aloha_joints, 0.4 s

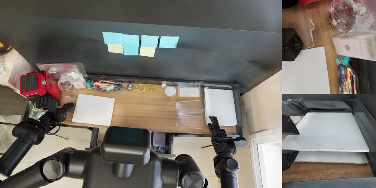R joints 61 -33 -37 -124 -136 4 -21, 309 -479 45, 77 2 -64, -64 -2 -77, 33. L joints 68 58 41 -127 62 29 3, 338 401 31, 63 -14 -77, -21 -98 0, 0. Camera 19 -48 1214, 34 1 -94, 8 -100 2
[1.188, 1.005, 0.713, -2.222, 1.090, 0.498, 0.054, 0.00, 1.070, -0.576, -0.644, -2.156, -2.382, 0.065, -0.360, 0.31]

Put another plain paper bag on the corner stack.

[1.186, 1.005, 0.712, -2.221, 1.090, 0.498, 0.054, 0.00, 1.101, -0.595, -0.685, -2.203, -2.417, 0.039, -0.481, 0.39]
